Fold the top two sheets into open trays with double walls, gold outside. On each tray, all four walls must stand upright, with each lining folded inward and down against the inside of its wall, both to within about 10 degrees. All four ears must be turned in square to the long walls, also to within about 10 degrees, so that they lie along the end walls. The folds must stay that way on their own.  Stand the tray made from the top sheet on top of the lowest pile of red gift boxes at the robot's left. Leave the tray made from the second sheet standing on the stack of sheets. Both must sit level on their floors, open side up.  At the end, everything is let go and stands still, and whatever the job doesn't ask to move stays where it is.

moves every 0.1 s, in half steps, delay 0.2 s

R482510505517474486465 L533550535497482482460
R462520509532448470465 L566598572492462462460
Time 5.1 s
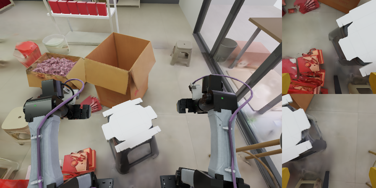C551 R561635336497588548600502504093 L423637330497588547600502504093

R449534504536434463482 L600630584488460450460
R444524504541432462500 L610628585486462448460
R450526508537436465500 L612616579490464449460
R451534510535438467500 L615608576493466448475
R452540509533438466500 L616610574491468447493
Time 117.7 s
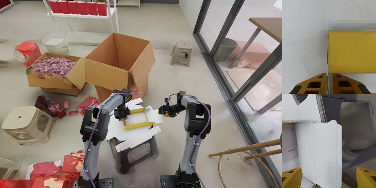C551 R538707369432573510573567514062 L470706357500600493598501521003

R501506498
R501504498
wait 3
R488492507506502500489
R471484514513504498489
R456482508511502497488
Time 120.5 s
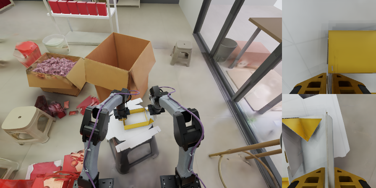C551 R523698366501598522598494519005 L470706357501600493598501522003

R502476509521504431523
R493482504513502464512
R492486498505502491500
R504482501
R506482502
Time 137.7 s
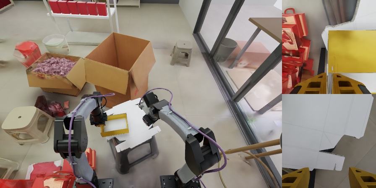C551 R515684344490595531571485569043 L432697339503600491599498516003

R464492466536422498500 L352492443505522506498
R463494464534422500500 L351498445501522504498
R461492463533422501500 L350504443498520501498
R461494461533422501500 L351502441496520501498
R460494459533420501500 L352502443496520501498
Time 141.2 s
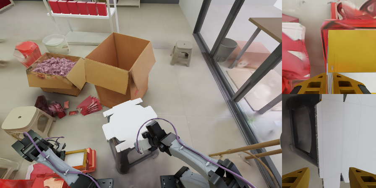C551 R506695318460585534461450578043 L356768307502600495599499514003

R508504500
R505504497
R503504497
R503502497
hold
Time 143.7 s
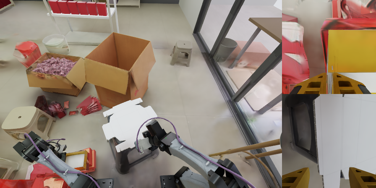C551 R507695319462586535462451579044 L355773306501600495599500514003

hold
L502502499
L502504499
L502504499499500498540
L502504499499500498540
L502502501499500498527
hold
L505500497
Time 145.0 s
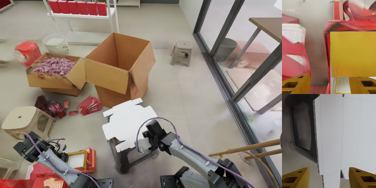C551 R507695319462586535462451579044 L355774306501600495599499514043

L500444500
L498414501
L493378504
L483352509504500507500
L492336512506500508500
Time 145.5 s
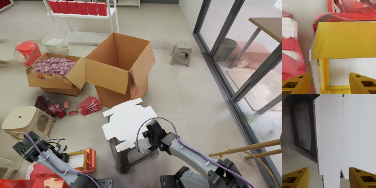C551 R507695319462586535462451579044 L358768304506600492599496514043

L515334506503500505500
L523382501
L519430499
L517470499
L517482499
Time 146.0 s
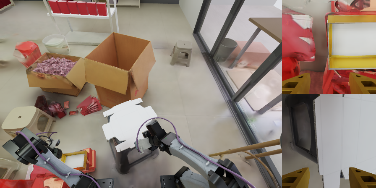C551 R507695319462586535462451579044 L355744306501600495599500514043

L512482502
L507480504
L505480506
L497480510503498505500
L491482508503498505500
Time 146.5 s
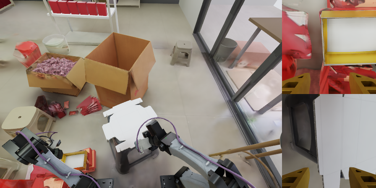C551 R507695319462586535462451579044 L358744304504600493599497514043

L493490504
hold
hold
hold
L509440505499498498500
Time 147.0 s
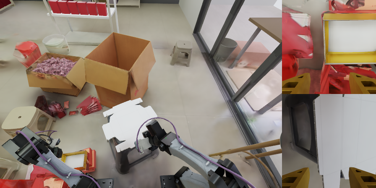C551 R507695319462586535462451579044 L358742305502600494599499515043

L520376510496496493500
L524336518496498493500
L520324525
L522340523497496495460
L531356515496492493460
L562376531497490491478
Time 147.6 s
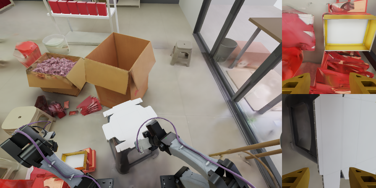C551 R507695319462586535462451579044 L359714310501600495599500516022

L589384552498488491500
L609390574504490493500
L612390588509490492500
L620432586517482486500
L630474583523474480500
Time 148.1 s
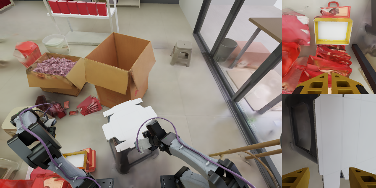C551 R507695319462586534462451579044 L374691322502600494599499517000

L643500572523470473500
L648508571519470470500
L641502582523470473500
L636496589526470476500
L637494587526470474500
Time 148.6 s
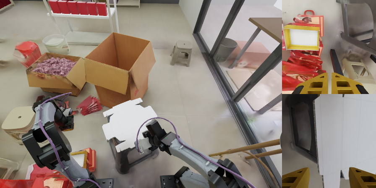C551 R507695319462586534462451579044 L402687334514599502595486527000

L638492589526470474500
L638492589526470474500
L640492592526470474500
L640496592524470474500
L640498592523472471500
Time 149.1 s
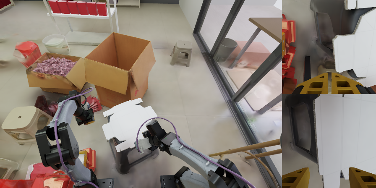C551 R507695319462586534462451579044 L431687345524596512589473537000

R494498507501498502500 L640506598524476474500
R488496511505498506500 L643518603524480474500
R489540516499496504500 L612568588519490485500
R489586517494496500500 L579618572514496494500
R495608511490496497500 L537636542506500500500
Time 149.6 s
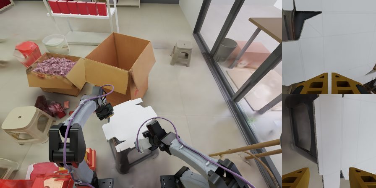C551 R506695320460585535463451579044 L459687357532591525582460541000

R503606497491498495500 L512624529504500501500
R495556511 L502592530508500500500
R483520528505498504500 L499576531513500500500
R483508528 L500570529511500499500
R484504526 L498570527509500498500
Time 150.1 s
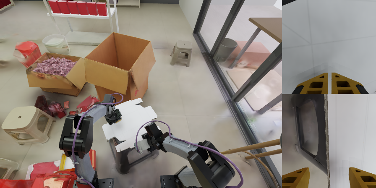C551 R506710321463588529461458582044 L464708357533592521582461542000

R488504519 L492566521509500498500
R495508511 L484564512511500499500
R499508502501500498500 L483558489506500502500
R503510497 L482550470
R503510497 L482552470498500508500
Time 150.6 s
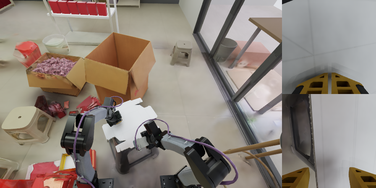C551 R505709324462587530462455581044 L465712357536590525580456540000

R503510497 L481550473493500508500
R503510497 L481552473489500509500
R503510497 L481552473487500509500
R503510497 L483552474487500509500
R503510497 L483552474487500509500
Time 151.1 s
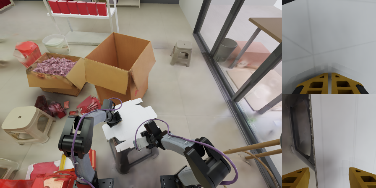C551 R505709324462587530462455581044 L465711357537588530580454538000

R505510497 L481552473487500509500
R506510495 L481552473487500509500
R506510495 L483552474487500509500
R505508497 L481552473487500509500
R504504499 L481552473487500509500
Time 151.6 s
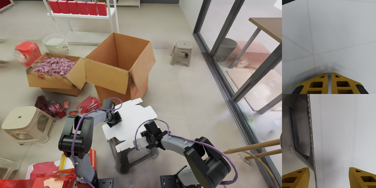C551 R505710324462587530462455581044 L465711357537588530580454538000

L483550474487500509500
L481552473487500509500
L481552473487500509500
R498500506501500498500 L481552473487500509500
R495500511501498498500 L481552473487500509500
R493500517501496498500 L483550474487500509500
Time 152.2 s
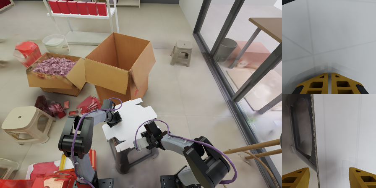C551 R505710324463588530462456581044 L465711357537588530580454538000

R490494520 L483552474487500509500
R485486521 L481552473487500509500
R485482521505498504500 L481552473487500509500
R489482517 L481552473487500509500
R489484517 L483552474487500509500
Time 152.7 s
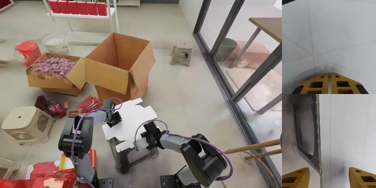C551 R505712324464589528459458581044 L465711357537588530580454538000

R489484517 L483552474487500509500
R489484517 L481550473487500509500
R492486514 L481552473487500509500
R496492505 L481552473487500509500
R497494503 L481552473487500509500
R497494503 L483552474487500509500
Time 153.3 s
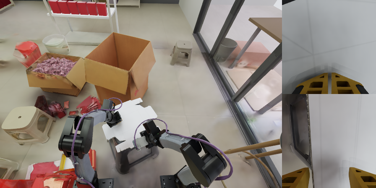C551 R504711326463588529459456580044 L465711357537588530580454538000

R497496503 L481552473487500509500
R497496503 L481552473487500509500
R497496503 L481552473487500509500
R497496503 L483552474487500509500
R497496503 L483550474487500509500
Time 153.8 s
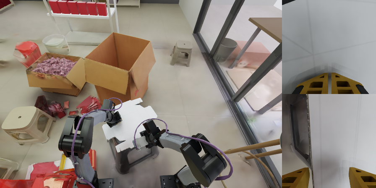C551 R504711326463588529459457580044 L465711357537588530580454538000

R497496503 L483552474487500509500
R497496503 L481552473487500509500
R497496503 L481552473487500509500
R497496503 L481552473487500509500
R497498503 L483550474487500509500
R497498503 L481552473487500509500
R498498501 L481552473487500509500
R498498501 L483552474487500509500
R498498501 L483552474487500509500
R498498501 L481552473487500509500
R496490505 L481552473487500509500
R496482507 L481552473487500509500
R496474507 L481552473487500509500
R496470507 L483550474487500509500
R496466507 L481552473487500509500
R493464508 L483552474487500509500
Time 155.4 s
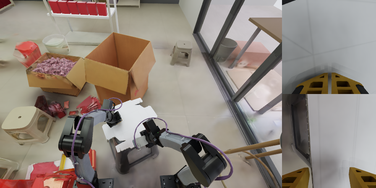C551 R504710326464589528459459581044 L465711358537588530580454538000

R493466508505500504500 L481552473487500509500
R494472507505500504500 L481552473487500509500
R494476507505500504500 L481550473487500509500
R496478507507500504500 L481552473487500509500
R496480507507500504500 L481552473487500509500
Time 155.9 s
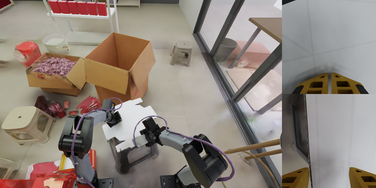C551 R504708326465590527459460582044 L465711358537588530580454538000

R494480507507500504500 L481552473487500509500
R494484507505500504500 L481552473487500509500
R496490505 L483552474487500509500
R496494505 L483552474487500509500
R496496505 L481552473487500509500
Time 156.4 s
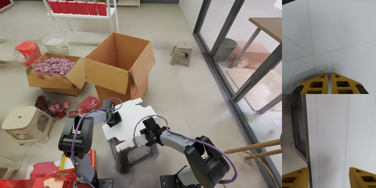C551 R504706326464589528459458581044 L465711358537588530580454538000

R496496505 L481552473487500509500
R496496505 L481552473487500509500
R495486511505500504500 L483552474487500509500
R490474518509500505500 L481552473487500509500
R489476524511500505500 L481552473487500509500
R487482530513500506500 L481552473487500509500
R487492530511500505500 L483552474487500509500
